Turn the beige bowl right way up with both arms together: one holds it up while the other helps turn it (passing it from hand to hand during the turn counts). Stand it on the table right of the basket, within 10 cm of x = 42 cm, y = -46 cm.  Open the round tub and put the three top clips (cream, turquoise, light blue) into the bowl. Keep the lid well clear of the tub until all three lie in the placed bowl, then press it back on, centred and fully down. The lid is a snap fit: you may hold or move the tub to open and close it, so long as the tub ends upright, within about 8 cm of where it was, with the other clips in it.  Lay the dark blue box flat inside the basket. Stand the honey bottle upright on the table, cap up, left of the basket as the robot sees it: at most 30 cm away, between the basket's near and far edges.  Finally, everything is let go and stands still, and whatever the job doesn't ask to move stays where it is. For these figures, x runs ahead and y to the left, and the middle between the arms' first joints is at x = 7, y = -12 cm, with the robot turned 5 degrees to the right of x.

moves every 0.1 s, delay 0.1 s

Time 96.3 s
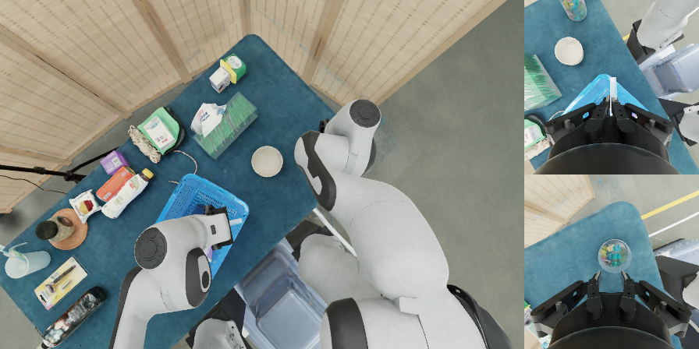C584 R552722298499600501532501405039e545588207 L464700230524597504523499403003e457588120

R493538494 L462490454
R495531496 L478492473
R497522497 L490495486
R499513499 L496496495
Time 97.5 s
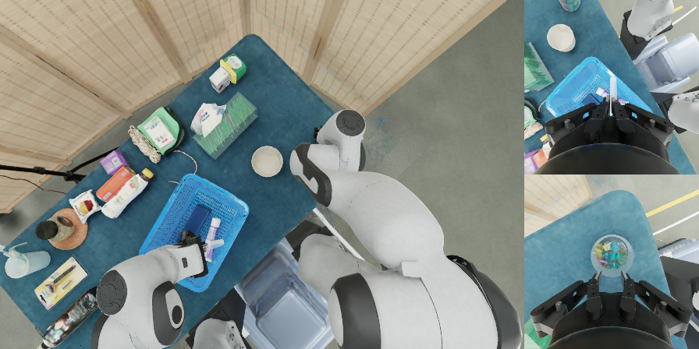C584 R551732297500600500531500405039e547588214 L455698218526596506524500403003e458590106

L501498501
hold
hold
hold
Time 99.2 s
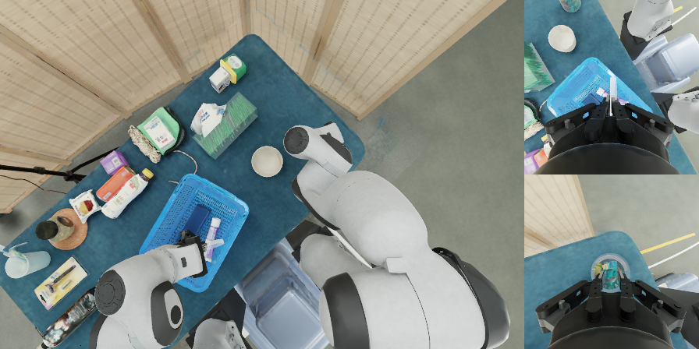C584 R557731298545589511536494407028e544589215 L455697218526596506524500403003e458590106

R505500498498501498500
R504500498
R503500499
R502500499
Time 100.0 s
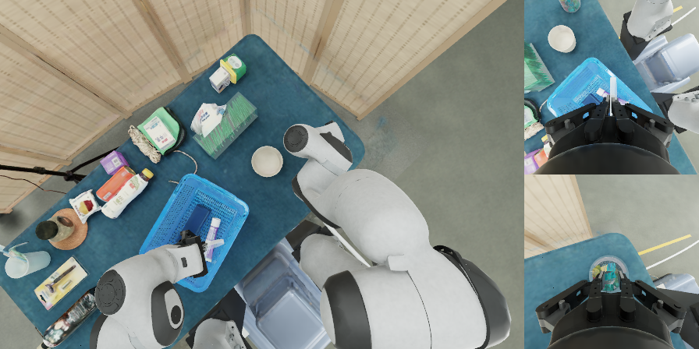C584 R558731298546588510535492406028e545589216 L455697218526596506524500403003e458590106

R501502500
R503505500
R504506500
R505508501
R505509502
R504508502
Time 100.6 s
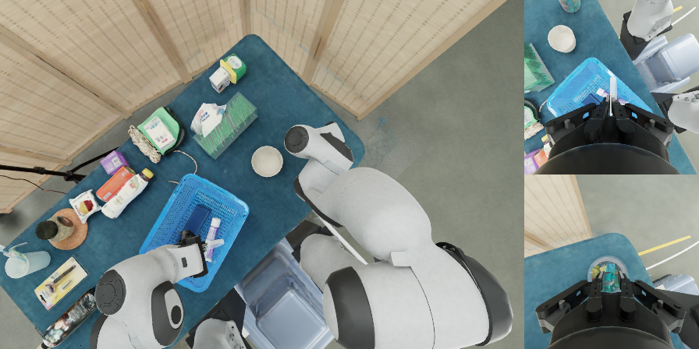C584 R559733298547588510535491407028e546589218 L455697218526596506524500403003e458590106

R504509502
R505509502
R505508502
R505509502
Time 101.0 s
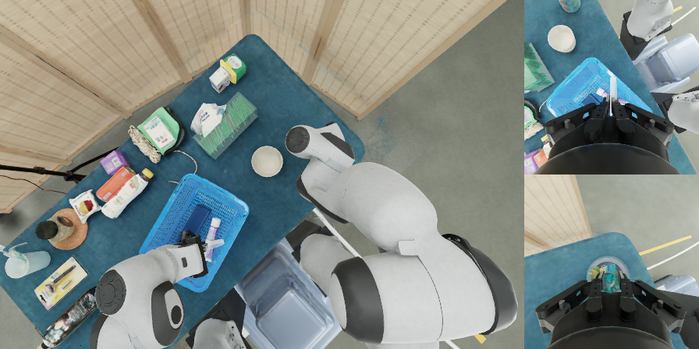C584 R560734298547588510535491407028e548589221 L455697218526596506524500403003e458590106

R506509502
R505508502
R506509501
R506509501
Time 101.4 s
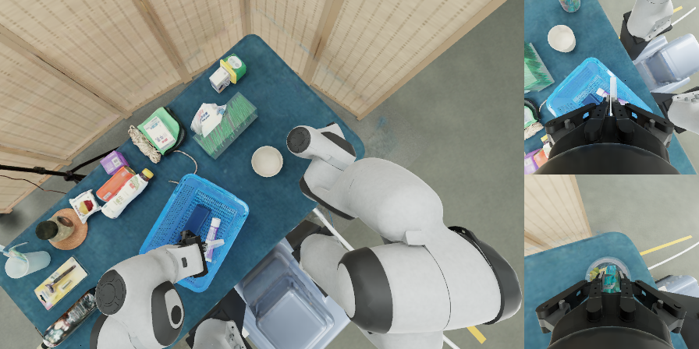C584 R561737298547588509535491407028e551590224 L455697218526596506524500403003e458590106

R505508501
R505509501
R506509502
R505509501
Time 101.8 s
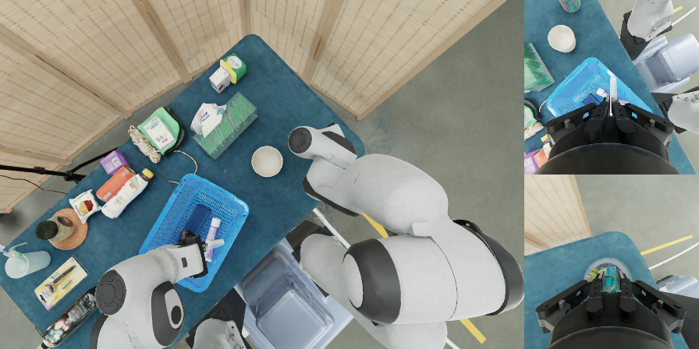C584 R562739298547588510535491407028e553591226 L455697218526596506524500403003e458590106

R506509501
R506510501
R505509501
R504507501
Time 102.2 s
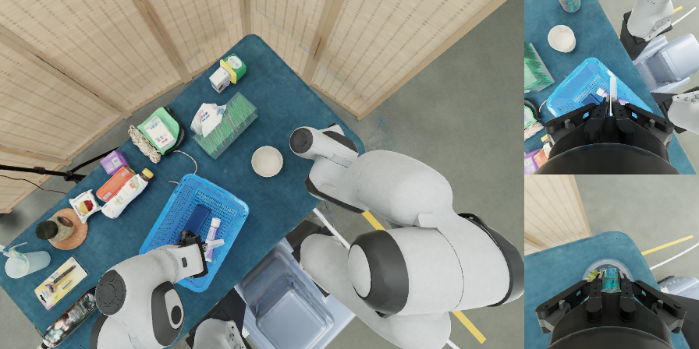C584 R564741299547588510535491407028e556592228 L455697218526596506524500403003e458590106

R503504501
R502502501
R502501500
R502501500
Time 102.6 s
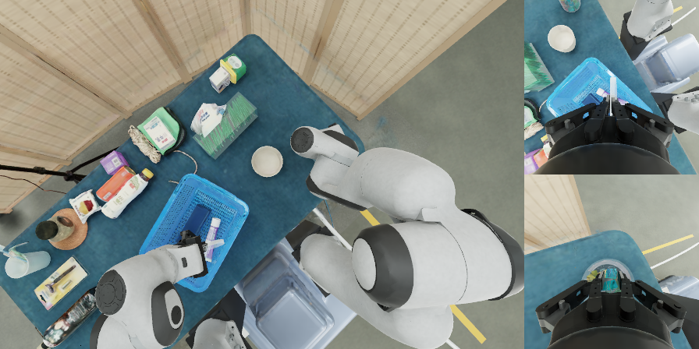C584 R564742299546588509535491407028e557592230 L455697218526596506524500403003e458590106

R502501499
hold
hold
R498501499
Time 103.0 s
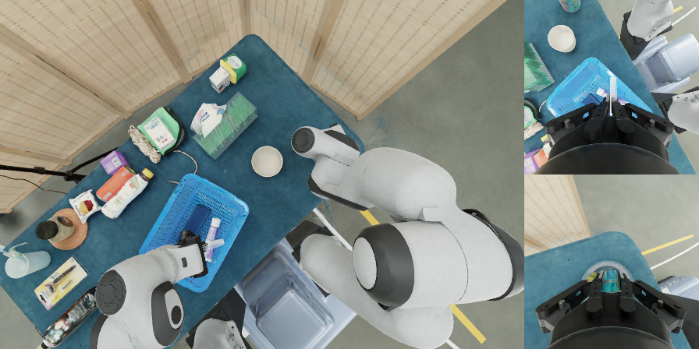C584 R565742299547588509534492406028e558592230 L455697218526596506524500403003e458590106

R498500500
R498500500
R498500500
hold
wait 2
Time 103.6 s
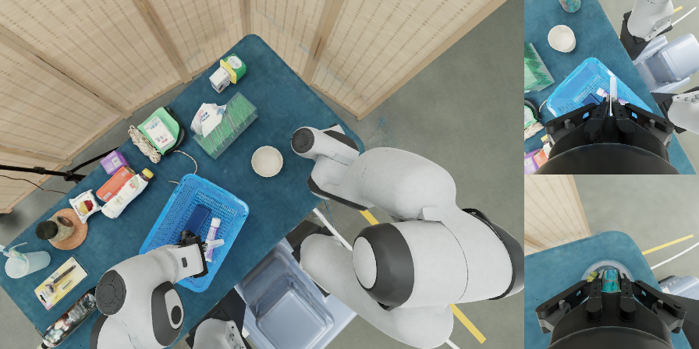C584 R564742299547588509535492407028e558592230 L455697218526596506524500403003e458590106

hold
R500499500
R500498500
R500498499500500500472
R500498499500500500472
R500498499500500499472
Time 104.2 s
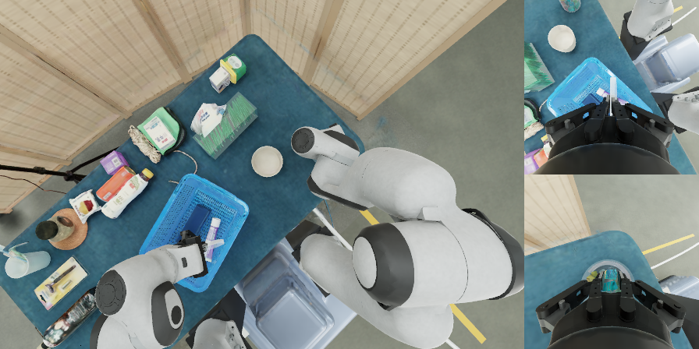C584 R564742299546588510535492407021e557592230 L455697218526596506524500403003e458590106

R500498499500500500485
R501498499500500500485
R501498499500500500485
R501498499
R501498499
R501498499
R501498499
R501498499
R501498499
R501498498
R501498498
R501499498
R501499499
hold
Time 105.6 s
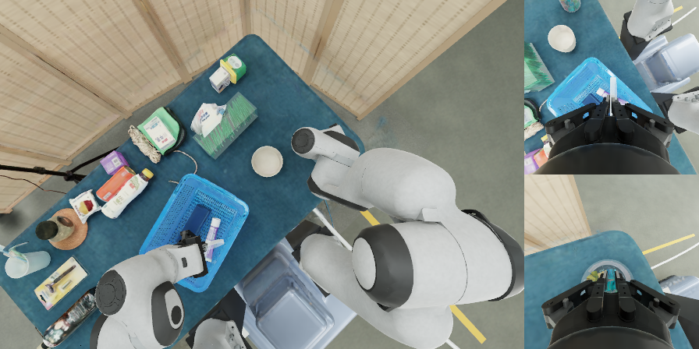C584 R564742299546588510535492407015e557592230 L455697218526596506524500403003e458590106

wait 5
R500494500
R500488500
R499482500
R498477500
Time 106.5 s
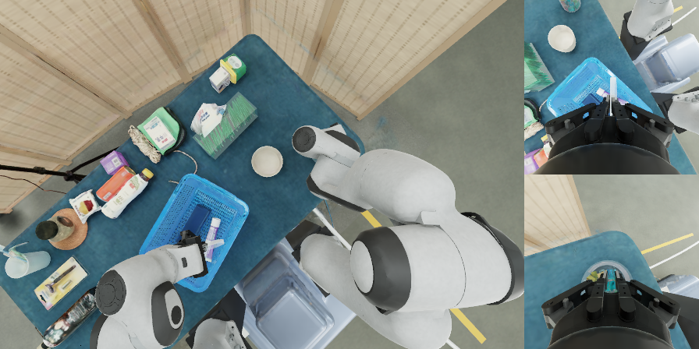C584 R564740299545589508534492406015e555591227 L455697218526596506524500403003e458590106

R493471498
R486467496
R483466495502499497490
R482467494502498497490
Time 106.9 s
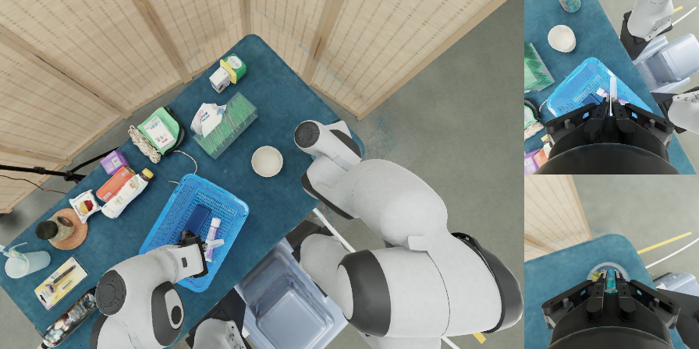C584 R563733299544590508533492406015e549589220 L455697218526596506524500403003e458590106

R488477494501498496490
R494487494500499496490
R499496494499500497490
R500502494
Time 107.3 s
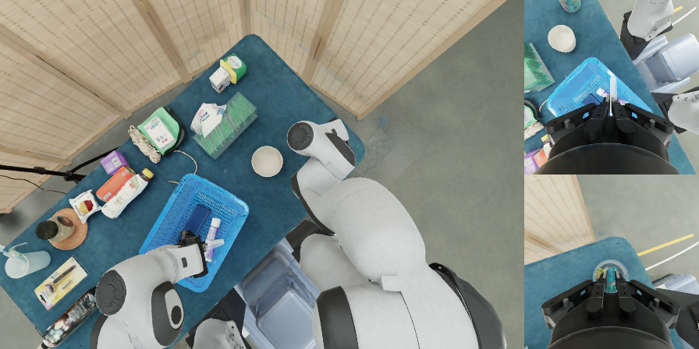C584 R559726299546588512535494406015e542588210 L455697218526596506524500403003e458590106

R499503495
R499503496
R498502497
R497502499
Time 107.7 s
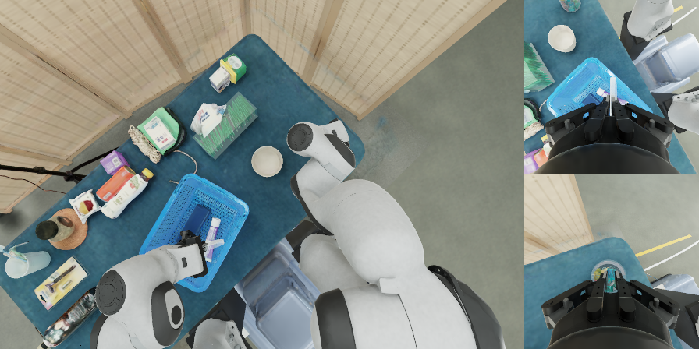C584 R560726298546588510534493406015e541588210 L455697218526596506524500403003e458590106

R497502500
R497502501
R498501502
R498501502
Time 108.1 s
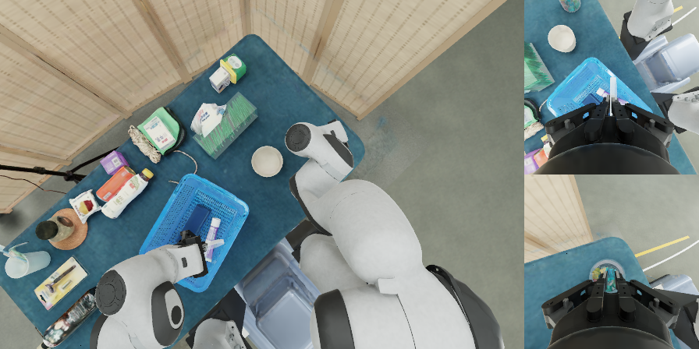C584 R559726298547588510534492406015e541588210 L455697218526596506524500403003e458590106

R499501502
R499501502
R499501502
R499502502
R499502501
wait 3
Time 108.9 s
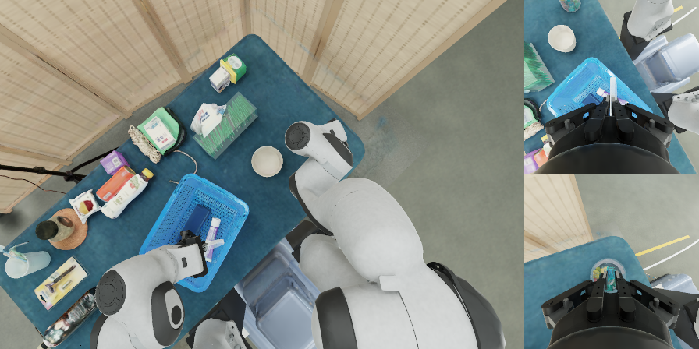C584 R559726298546588509534492406015e542588211 L455697218526596506524500403003e458590106

hold
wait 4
R488496497
R474493495
R452492490501505504490
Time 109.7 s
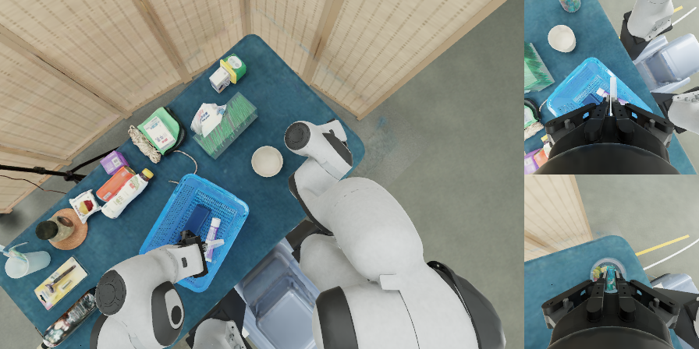C584 R557727297546589508534491406015e541588210 L455697218526596506524500403003e458590106

R436490487502510507490
R430493485504518512490
R432496486505525516490
R436500486505530519490
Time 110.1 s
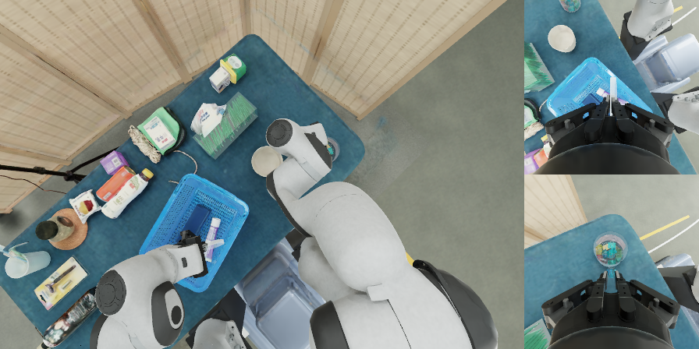C584 R535727293534594502519496402015e540588209 L455697218526596506524500403003e458590106

R440502487505532520490
R441506489505532521490
R440508491506533522490
R452517493505526518490
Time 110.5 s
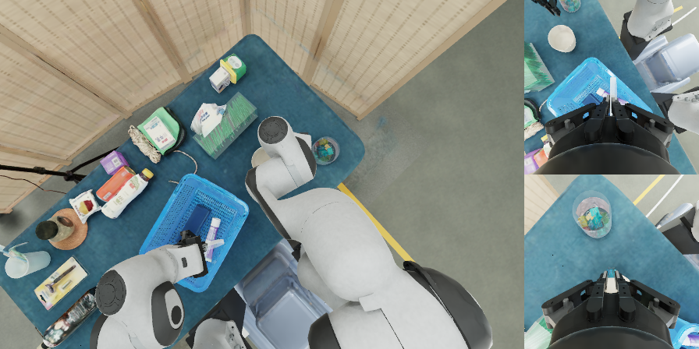C584 R515727289512599497485499401015e539588209 L455697218526596506524500403003e458590106

R465525494504519514490
R481538496502512508490
R491547497501507505490
R496545499501503503490
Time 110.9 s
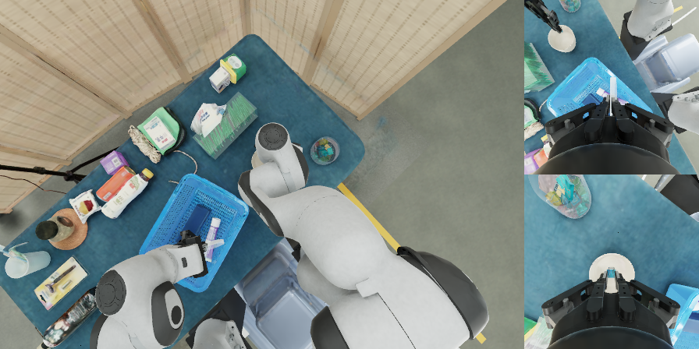C584 R506735287503600499470500405015e541589216 L455697218526596506524500403003e458590106

R497539501501501503490
R498525503501500503490
R499512505501500503490
R498503507503499502514
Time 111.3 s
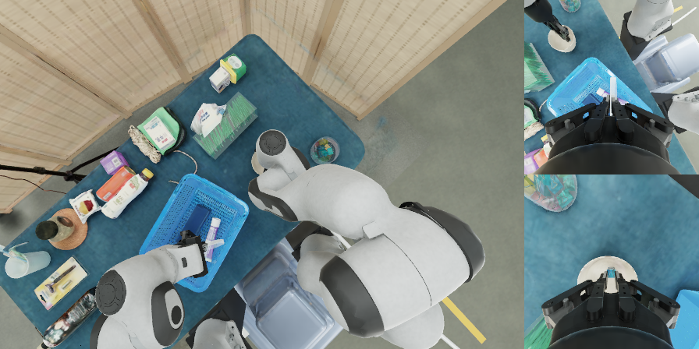C584 R506745285501600496468497405015e544592228 L455697218526596506524500403003e458590106

R499498508504499501514
R500497508504499501514
R500497506504499500508
R501498505503499500500
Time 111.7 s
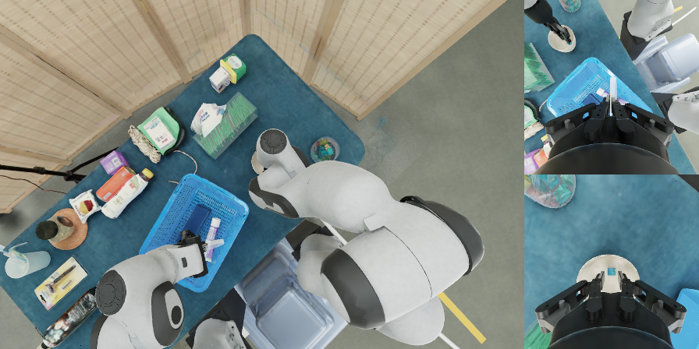C584 R505745286500600498468498405029e545592230 L455697218526596506524500403003e458590106

R502499503
R503499501
R503499500
R502500499
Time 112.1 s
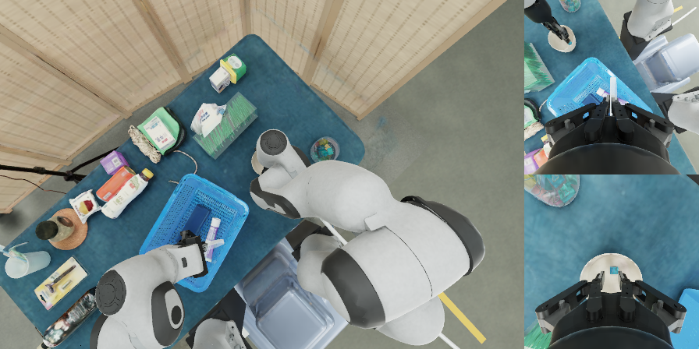C584 R505744288500600499468499405029e545592230 L455697218526596506524500403003e458590106

R501500498
hold
R501485498
R501470498
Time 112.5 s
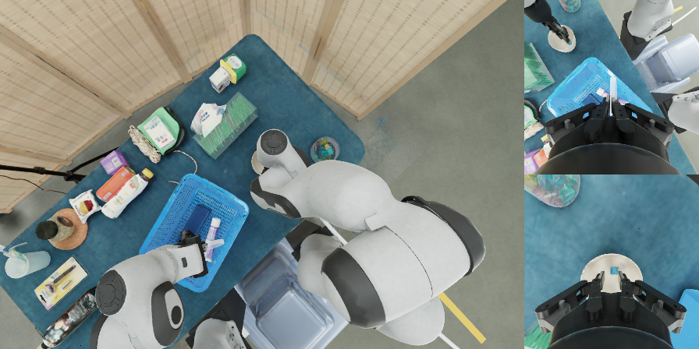C584 R505744288500600500468499405029e544592227 L455697218526596506524500403003e458590106

R504452499
R510439499
R531445503500507495500
R546455507500516493500
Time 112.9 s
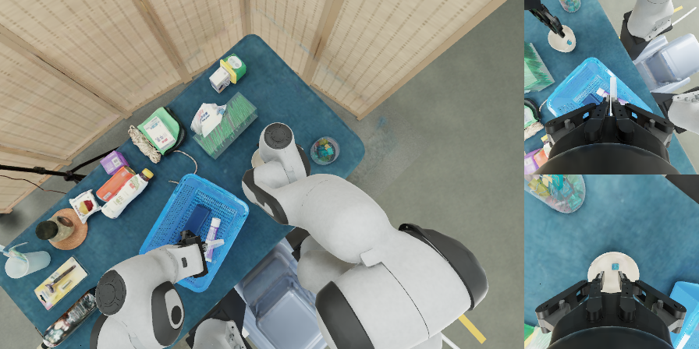C584 R508732290500600499466499406029e541589216 L455697218526596506524500403003e458590106

R565473510498524493500
R579488513496530494500
R587498515494533494500
R590502516493533493500
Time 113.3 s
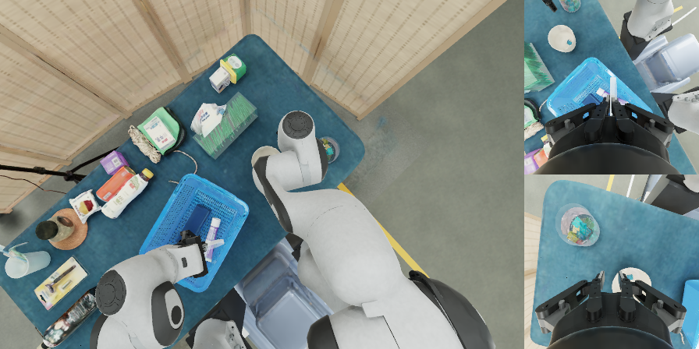C584 R527725294507600499445503416029e540588206 L455697218526596506524500403003e458590106

R579504516493531494500
R565506518494529495500
R538515514495520499500
R518523509495511501500
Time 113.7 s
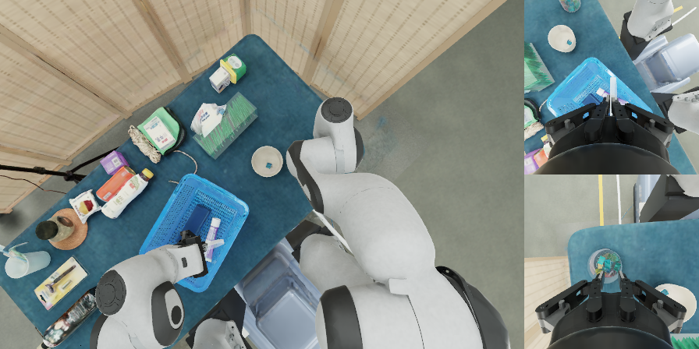C584 R555725298515599494422508438029e544588211 L455697218526596506524500403003e458590106

R501521504495505503500
R493515504497502503500
R492508505498500502500
R494503506
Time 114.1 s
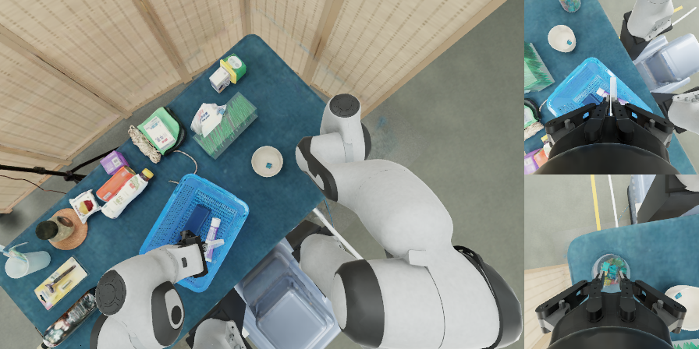C584 R559730298514598489418506443029e549589218 L455697218526596506524500403003e458590106

R494501506
R494501506
R494502504
R495503502
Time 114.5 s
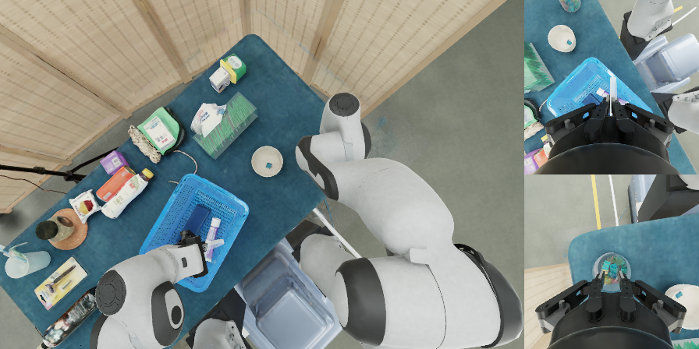C584 R559730300514598490418506443029e549589219 L455697218526596506524500403003e458590106

R496503500
R498502499
hold
R501498499
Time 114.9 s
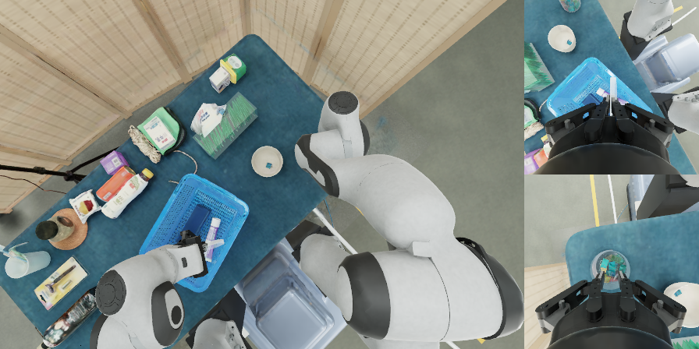C584 R557731300513599489418504443029e550589220 L455697218526596506524500403003e458590106

R501498499
R501498499
R501498499
R501498499
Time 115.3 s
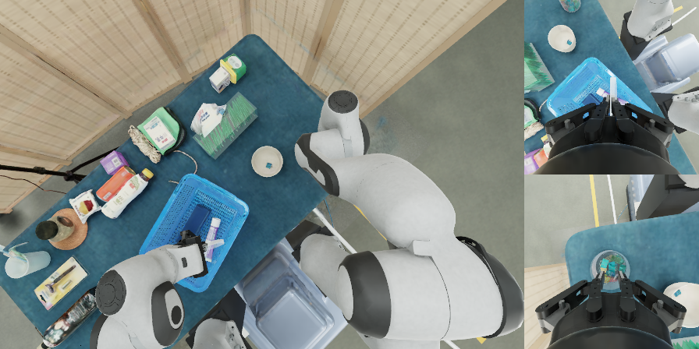C584 R557731300513598488418504443029e550589221 L455697218526596506524500403003e458590106

R501498499
R501498499
R501498499
R501498499
R501498499
R501498499
R501498499
R501498499
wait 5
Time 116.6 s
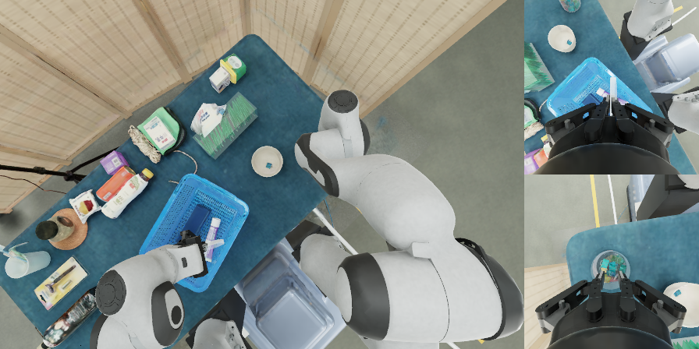C584 R558730300514598488418505443029e550589220 L455697218526596506524500403003e458590106

R500501498
R500501498
R500504498
R501507498
R501508499
R501510500
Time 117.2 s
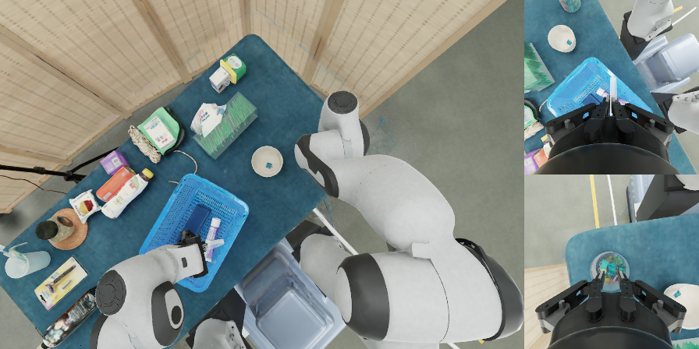C584 R558731299514598488418504443029e550589220 L455697218526596506524500403003e458590106

R501512501
R501513502
R501515503
R500517504502501503500
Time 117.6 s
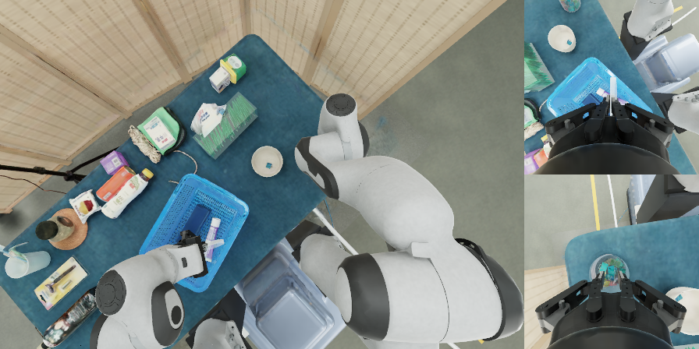C584 R559732297516598487418506443029e550589220 L455697218526596506524500403003e458590106

R499518505501501503500
R499520505501500503500
R498521506501500503500
R498521506501500503500
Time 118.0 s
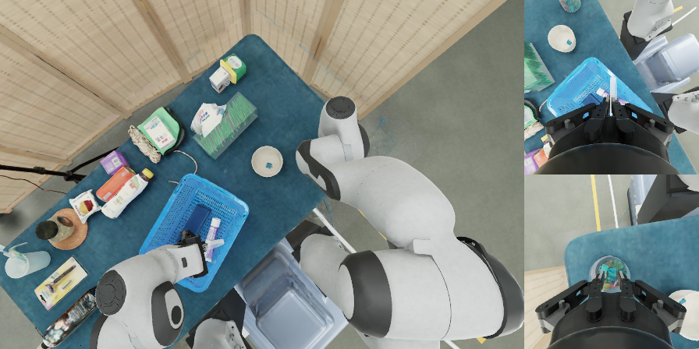C584 R559734297516598488418506443029e551589221 L455697218526596506524500403003e458590106

R498521506501500504500
R498521506501501504500
R498520506501501504500
R498521505501501503500
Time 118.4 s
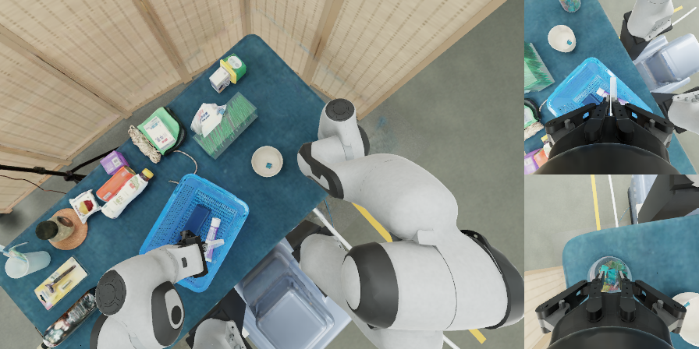C584 R560737296516598488418506443029e553590224 L455697218526596506524500403003e458590106

R497521505501500503500
R497521505501500503500
R496518506501500504500
R496515506501500504500
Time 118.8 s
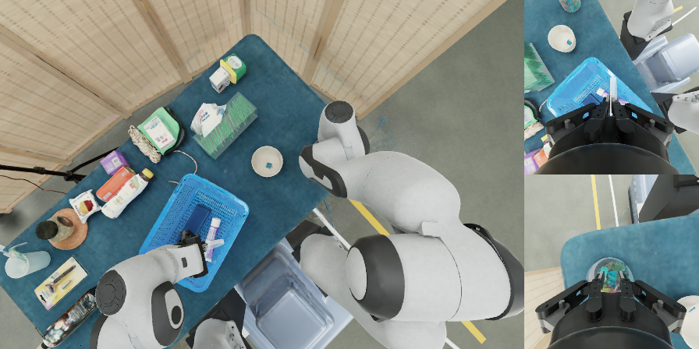C584 R560740296516598488418506443029e555591226 L455697218526596506524500403003e458590106

R496512507501500504500
R496511507501500503500
R496510507501500503500
R496510507501500503500
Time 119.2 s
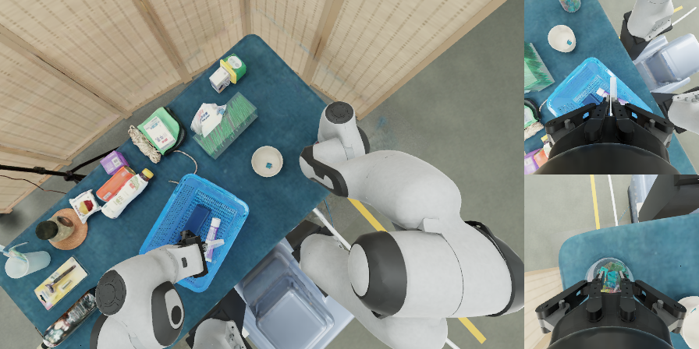C584 R560740296516598488418506443029e556591227 L455697218526596506524500403003e458590106

R496510506501500503500
R497508505
R499505504
R500501504
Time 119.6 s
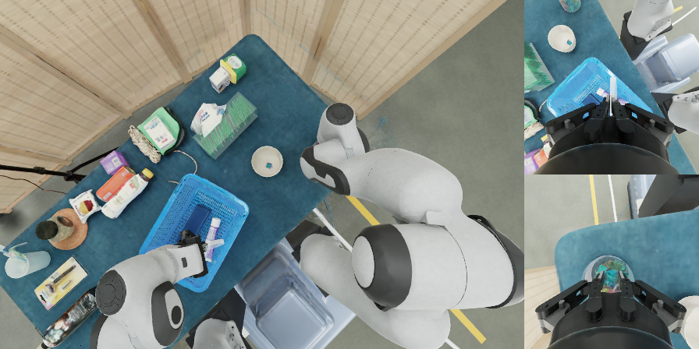C584 R559743297513598489418504443029e557592229 L455697218526596506524500403003e458590106

R501498503
R501497502
R501497499
R501498498
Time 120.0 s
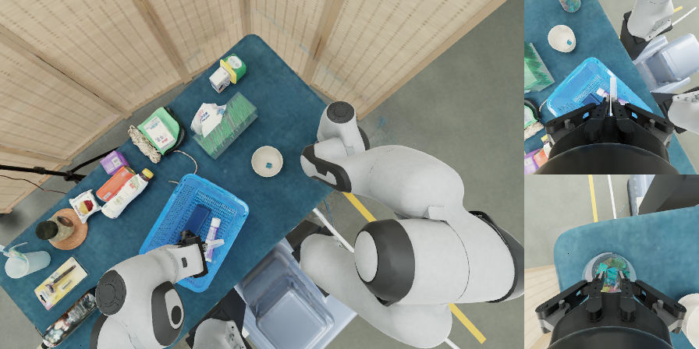C584 R559743298512599489418504443029e558593230 L455697218526596506524500403003e458590106

R501498498
R501498498
R501498498
R501498498
R501498498
R501498498
R501498498
R501498498
R501498498
R501498498
R501498498
R501498498500500499471
R500499498500500499471
R500499498500500500472
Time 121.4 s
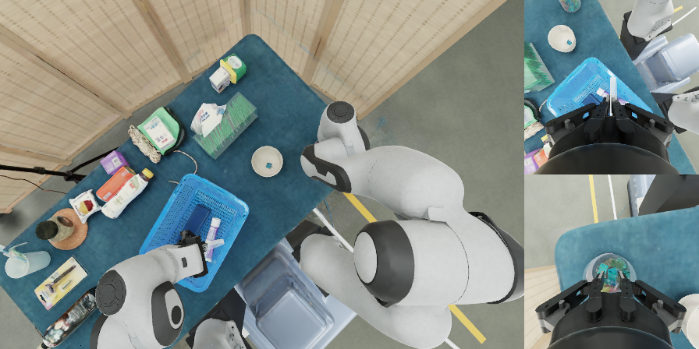C584 R560743298513599489418505443016e558592230 L455697218526596506524500403003e458590106

R499500499500501500484
R499501499499501500484
R499501500500501500484
hold
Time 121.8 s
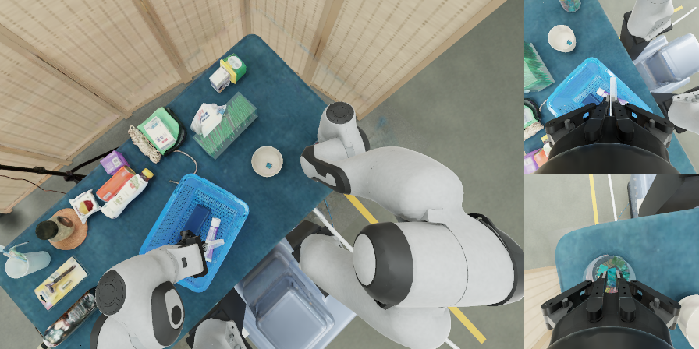C584 R560743297514598489418505443017e558592230 L455697218526596506524500403003e458590106

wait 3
R500497500
R501494498
R501486498
R502479497
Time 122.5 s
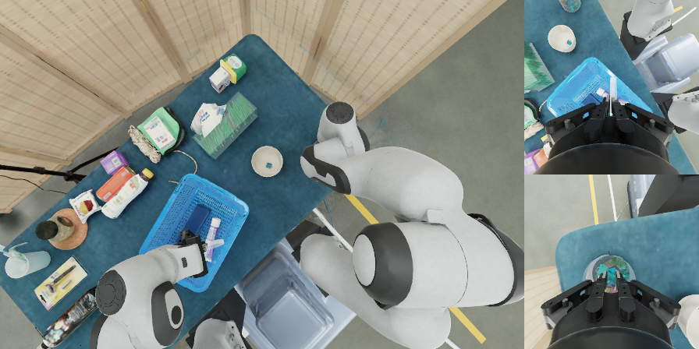C584 R560742298514598489418505444017e557592229 L455697218526596506524500403003e458590106

R501468496
R501459496
R500456496
R499456496
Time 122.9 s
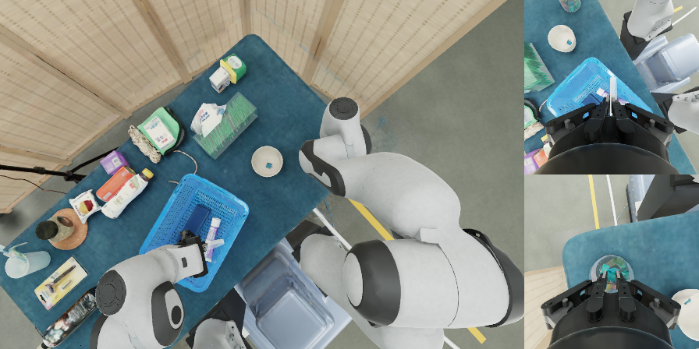C584 R561733298514598488417505445017e552590221 L455697218526596506524500403003e458590106

R497469495
R496482495500498503490
R495493495499498504490
R495500496499499504490
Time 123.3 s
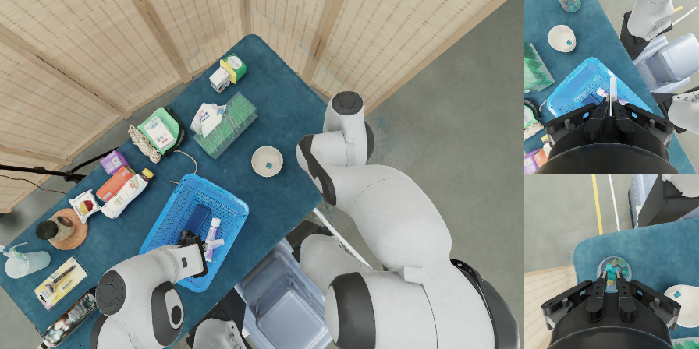C584 R561725297517598489418508444017e546588213 L455697218526596506524500403003e458590106

R495502497499499504490
R495502498499499504490
R495501499499499504490
R497500500500499503490
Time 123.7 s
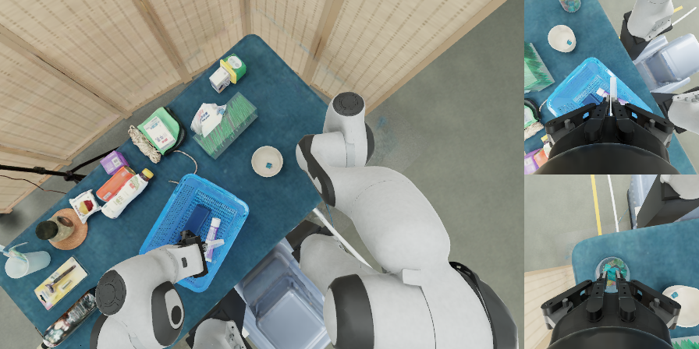C584 R560725297515598489418506444017e546588213 L455697218526596506524500403003e458590106

hold
hold
hold
hold
